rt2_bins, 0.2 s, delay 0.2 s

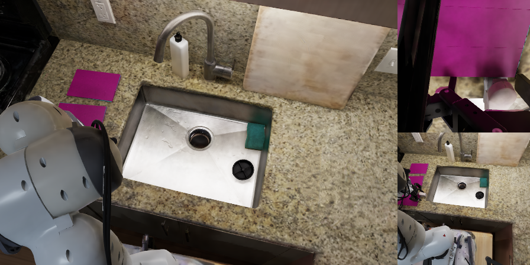R 374 224 7, 1 -22 -98, 100 -7 3, 71. Camera -3 -165 1023, 46 5 -89, 12 -99 0

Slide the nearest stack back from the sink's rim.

0 129 136 128 128 128 128 29
